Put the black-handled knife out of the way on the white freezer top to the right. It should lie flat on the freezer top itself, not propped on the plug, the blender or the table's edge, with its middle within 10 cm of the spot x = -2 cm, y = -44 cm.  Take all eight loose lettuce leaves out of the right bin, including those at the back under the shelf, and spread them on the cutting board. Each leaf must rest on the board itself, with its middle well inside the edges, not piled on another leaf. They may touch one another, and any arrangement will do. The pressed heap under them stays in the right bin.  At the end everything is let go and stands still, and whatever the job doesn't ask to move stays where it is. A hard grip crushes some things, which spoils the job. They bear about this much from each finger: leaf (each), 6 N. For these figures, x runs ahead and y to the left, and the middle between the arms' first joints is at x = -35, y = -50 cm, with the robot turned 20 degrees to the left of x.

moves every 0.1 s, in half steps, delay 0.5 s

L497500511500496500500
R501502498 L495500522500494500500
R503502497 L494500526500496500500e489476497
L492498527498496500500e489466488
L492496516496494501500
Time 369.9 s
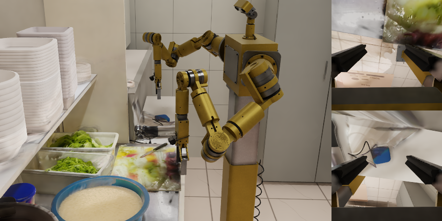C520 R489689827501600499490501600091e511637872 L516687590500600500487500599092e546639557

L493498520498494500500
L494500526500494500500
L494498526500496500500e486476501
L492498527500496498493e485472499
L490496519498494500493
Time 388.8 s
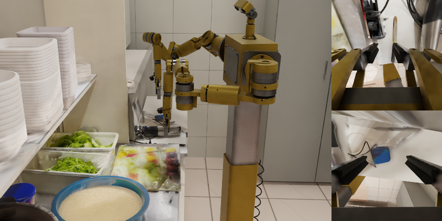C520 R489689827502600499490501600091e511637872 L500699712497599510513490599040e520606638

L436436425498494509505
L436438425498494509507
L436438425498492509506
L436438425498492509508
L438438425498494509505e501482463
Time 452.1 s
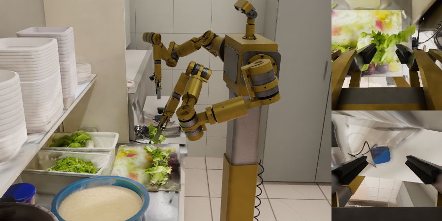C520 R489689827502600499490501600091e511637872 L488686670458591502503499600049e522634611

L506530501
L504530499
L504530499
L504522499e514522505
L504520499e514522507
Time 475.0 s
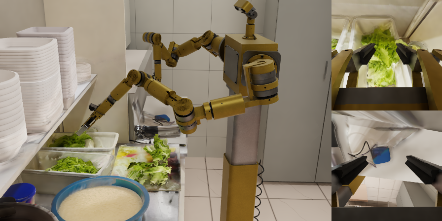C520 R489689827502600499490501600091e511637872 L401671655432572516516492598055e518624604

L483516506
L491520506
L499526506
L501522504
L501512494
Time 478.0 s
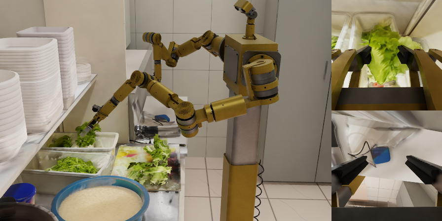C520 R489689827502600499490501600091e511637872 L410668654432572516516492598049e520627598

hold
hold
hold
L508500492
L518500483498498499500
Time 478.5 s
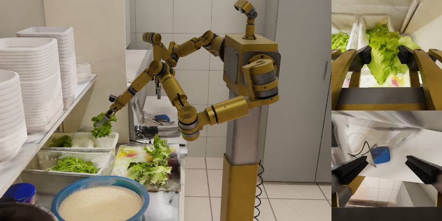C520 R489689827502600499490501600091e511637872 L425659653432572516516493598049e522628591

L522500480
L520498483498496499500
L513500486
L514500490
L519500485500498498500
L522502480
L520500483498498499500
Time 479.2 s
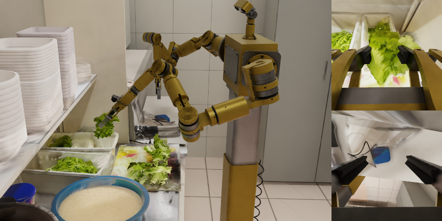C520 R489689827502600499490501600091e511637872 L429659649433573514514494599049e522628589

L519502479
L520500483500496498500
L522500480
L512500491
L512500489498498499500
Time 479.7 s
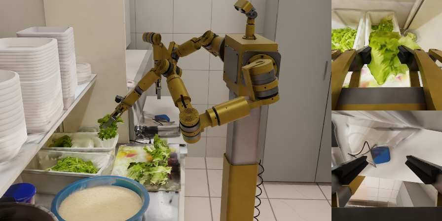C520 R489689827502600499490501600091e511637872 L434659645434574512512495599049e523629586

L518500483
L520500483498498499500
L522502480
L520500483500496498500
L522500480
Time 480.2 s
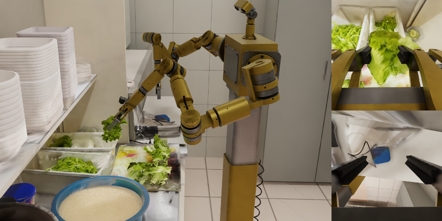C520 R489689827502600499490501600091e511637872 L439659641435575509509496599049e524629584

L520500483498498499500
L512502489
L512502491
L518504483500498498500
L522506480498496499500
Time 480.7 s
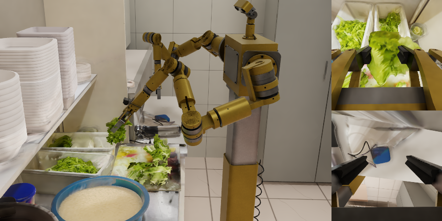C520 R489689827502600499490501600091e511637872 L444659637435576507507497600049e525630582

L520506481498496499500
L520508483
L520508483500496498500e506516501
L520506483e505516505
L515516492
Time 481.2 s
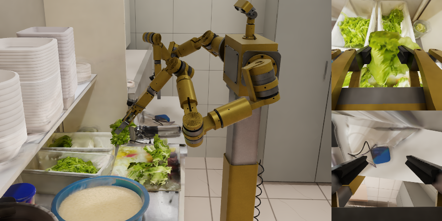C520 R489689827502600499490501600091e511637872 L449660632436577504505498600049e526631580

L509524494
L510530491
L508530492
L508530492
L510528491e515528502
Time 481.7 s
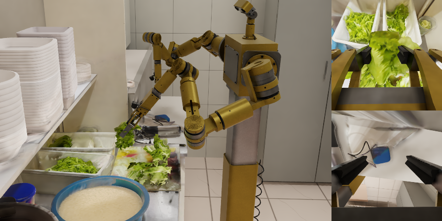C520 R489689827502600499490501600091e511637872 L454662628437578502502499600049e528634579

L511528493e516530504
L508532500
L504532499
L503532497
L503532497
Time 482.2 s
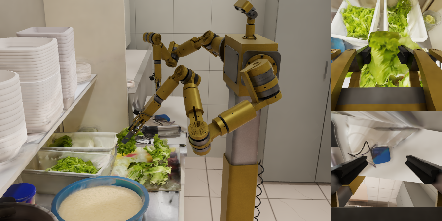C520 R489689827502600499490501600091e511637872 L455668626437578502502499600049e532638576

L503532497
L503524497e510522508
L503524497e511522512
L503530503
L502532501
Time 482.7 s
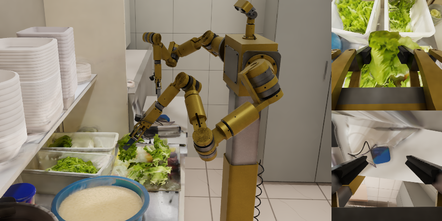C520 R489689827502600499490501600091e511637872 L456676626437578502502499600049e536645576

L502530500
L504530499
L504522499
L502520500e509516510
L500520498e511518512
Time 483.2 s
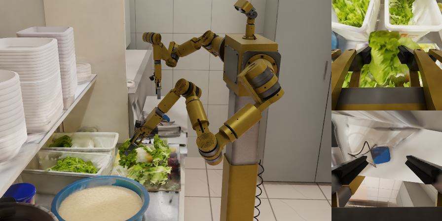C520 R489689827502600499490501600091e511637872 L456682625437578502502499600049e540649575

L502516501500500498523
L502506501500500498523
L500500502500500500515
hold
L500482500
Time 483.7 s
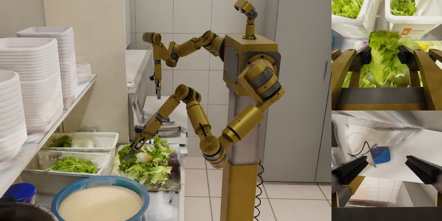C520 R489689827502600499490501600091e511637872 L456689625437578502502499600049e543653575

L500464500
L498438500e469484526
L499420502e461474532
L477426532504510516500
L456438556505518530500
